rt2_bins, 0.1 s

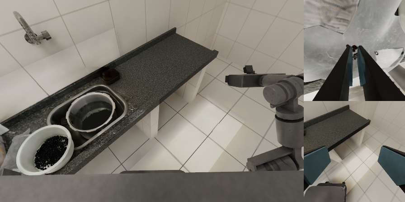R 534 -388 353, 74 1 -67, 2 -100 1, 82. L 153 626 38, -5 -17 -98, 45 -88 13, 7. Base. Camera 77 -2 816, 59 0 -81, -2 -100 -1

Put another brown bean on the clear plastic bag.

0 128 128 128 128 128 128 0 128 128 128 128 128 128 234 128 128 128
